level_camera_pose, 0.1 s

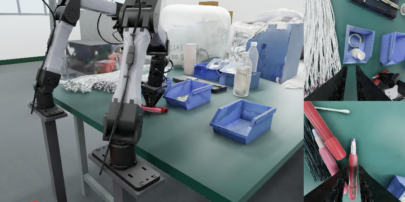R -2 337 912, -15 98 8, 53 1 85, 27. L -64 200 1189, 43 90 2, 68 -31 -67, 21. Camera 357, 0 33 94, 100 0 0
R499584478485598508553501585027 L484550547543590502568469433021

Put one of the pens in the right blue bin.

R499585478485598509553501585028 L484550547543590502568469433022
